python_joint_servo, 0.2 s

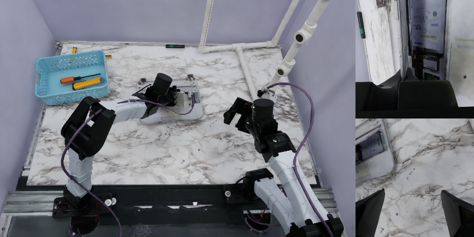R joints 7 37 32 -29 5 28, 242 -267 157, 82 2 -57, -21 -92 -34, 88. L joints -42 115 72 6 -1 61, 424 -24 75, 61 -51 -61, -71 -1 -70, 4. Camera -190 24 964, 48 -8 -87, -9 -100 4
right.servo_j([0.124, 0.650, 0.562, -0.508, 0.088, 0.487])
right.gripper.move(0.088)
left.servo_j([-0.736, 2.010, 1.256, 0.104, -0.022, 1.059])
left.gripper.move(0.004)

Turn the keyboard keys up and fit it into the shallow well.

left.servo_j([-0.734, 2.035, 1.264, 0.127, -0.019, 1.059])
left.gripper.move(0.000)
